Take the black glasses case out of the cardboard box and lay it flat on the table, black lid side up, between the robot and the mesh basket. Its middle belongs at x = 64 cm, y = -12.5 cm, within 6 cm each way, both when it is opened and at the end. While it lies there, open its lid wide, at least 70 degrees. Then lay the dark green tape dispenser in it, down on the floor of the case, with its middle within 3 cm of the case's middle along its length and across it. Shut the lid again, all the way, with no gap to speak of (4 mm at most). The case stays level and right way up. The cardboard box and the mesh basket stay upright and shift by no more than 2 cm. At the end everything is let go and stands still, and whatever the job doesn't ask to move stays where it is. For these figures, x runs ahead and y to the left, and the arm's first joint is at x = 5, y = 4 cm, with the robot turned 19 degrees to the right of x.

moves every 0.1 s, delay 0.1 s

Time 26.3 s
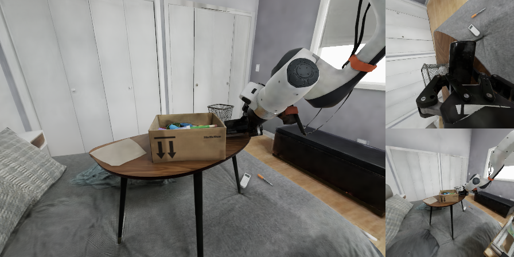C518 R549554417488554583511584447056e618440311

R502501478522499505490
R503503480514498503490
R504505483507498502490
R505507487
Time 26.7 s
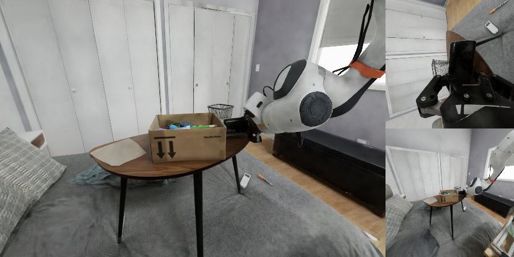C518 R548553414485536592507593465056e617440310

R505507490
R505507490
R505508489497499498490
R505507490
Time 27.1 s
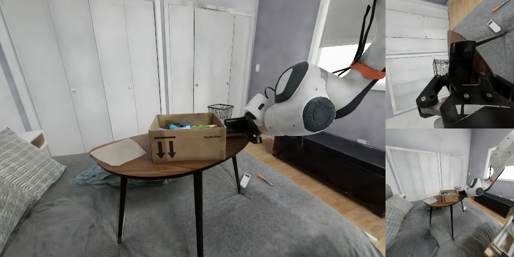C518 R549553414485535593507594466056e617440309

R504505492
R502502494
R501501496
R500500498
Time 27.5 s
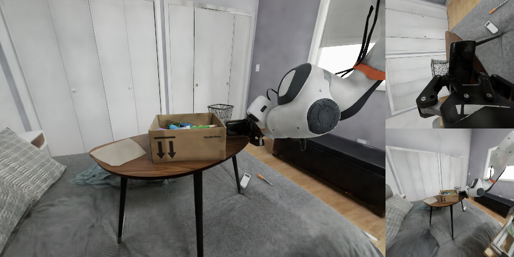C518 R550554412485536592507593464056e617439309

hold
hold
hold
R500500502
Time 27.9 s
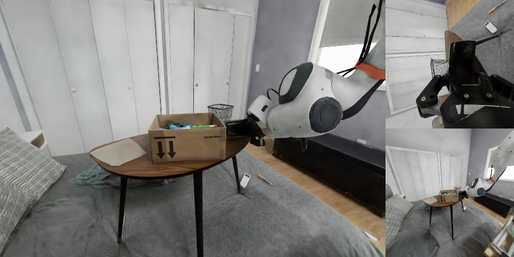C518 R549554411484537592508593464056e618439309

R500500502
R500501502
R500501502500501500514
R500501502500501500512
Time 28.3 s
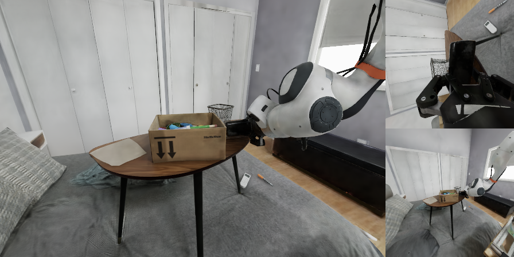C518 R549554411484537592508593464056e618439309

R500501502500501500512
R500501502500501500505
R500501502
R500501502
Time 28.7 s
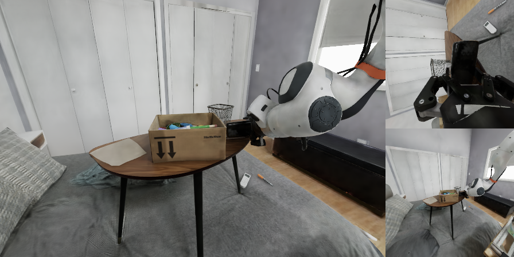C518 R550554411485537592508593464068e618439309

hold
hold
hold
hold
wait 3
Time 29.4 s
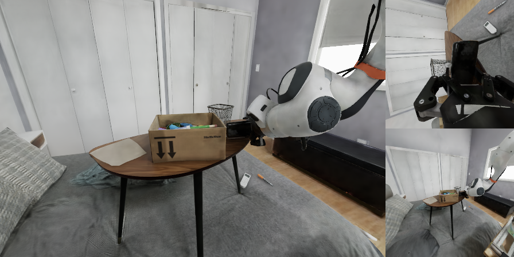C518 R550555412485537592508593464068e618439309

hold
hold
hold
R501495492499501501500
R502491484498502502500
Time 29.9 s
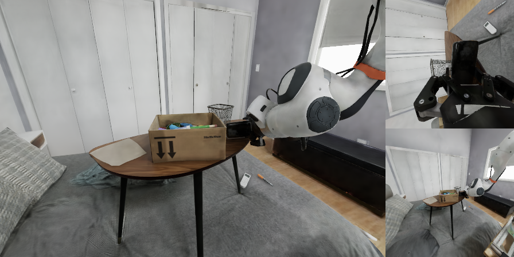C518 R550555412486537592508593463068e618439309

R503484478496503502500
R502478473495503503500
R503471474490507505500
R504467476485510507500
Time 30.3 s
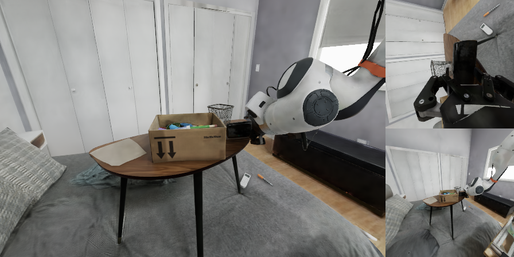C518 R550552409491542590503591458068e622438307

R504463480482512508500
R501460484480513509500
R496461487480513509500
R492465490480513509500
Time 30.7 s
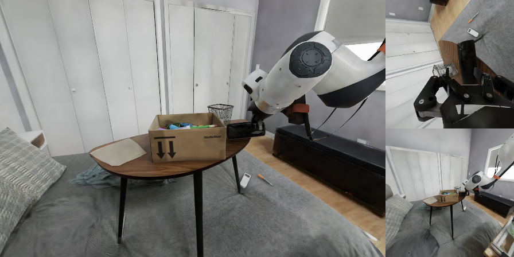C518 R551541405501559581487580442068e631437303

R484471491480513509500
R478476492480514509500
R469481493480515507500
R463485495480516506500
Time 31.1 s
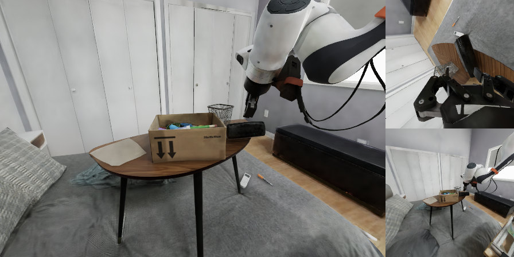C518 R545532403504575566468563429068e633437302

R456489497481515505500
R452492499481515504500
R462497501486511501500
R461498501487511500500
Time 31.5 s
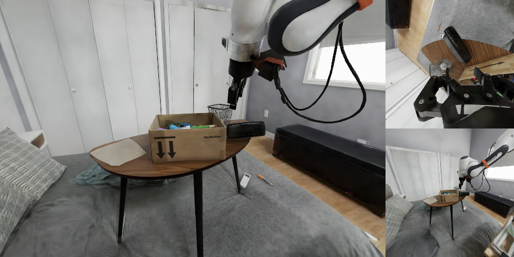C518 R533527402505587549453545424068e625438304

R460498500486511501500
R463498499487511501500
R459498499486510501500
R455501498486511501500
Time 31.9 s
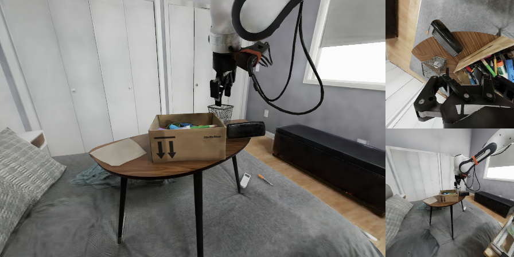C518 R520526402505594534441530425068e612441309

R459503497488509500500
R457506498488509500500
R455510498488508500500
R456510498488508500500
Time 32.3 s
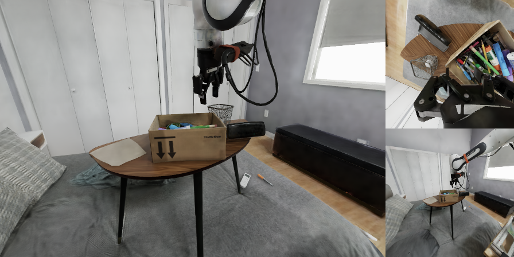C518 R508526401503597523433519428068e601446313

R454512499489508500505
R452512500489508500505
R453512499489508500500
R462510499491507499500
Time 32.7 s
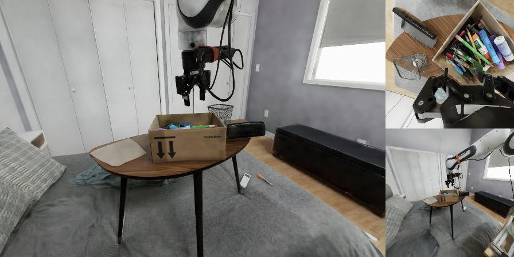C518 R495529401501599513429510430073e590453319

R467509499492507499500
R471508498493507499500
R474506497493507499500
R478506497494506499500
